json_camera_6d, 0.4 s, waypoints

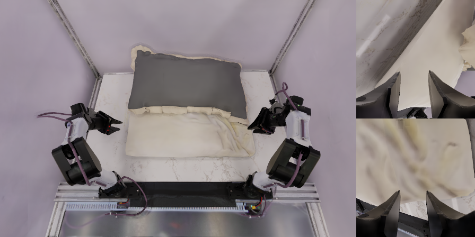R 360 47 918, -41 8 91, 82 48 32, 33. L -310 35 986, 42 -5 91, 40 -89 -24, 34. Camera 977, -4 -49 -87
{"right": {"position": [0.360, 0.047, 0.918], "rotation": [0.412, -0.874, 0.259, 0.816, 0.480, 0.323], "gripper": 0.033}, "left": {"position": [-0.310, 0.035, 0.986], "rotation": [-0.814, -0.463, 0.350, 0.401, -0.885, -0.235], "gripper": 0.034}}

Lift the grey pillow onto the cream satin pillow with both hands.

{"right": {"position": [0.386, -0.025, 0.946], "rotation": [0.518, -0.832, 0.198, 0.677, 0.540, 0.500], "gripper": 0.049}, "left": {"position": [-0.322, -0.034, 0.992], "rotation": [-0.790, -0.521, 0.324, 0.336, -0.810, -0.481], "gripper": 0.049}}
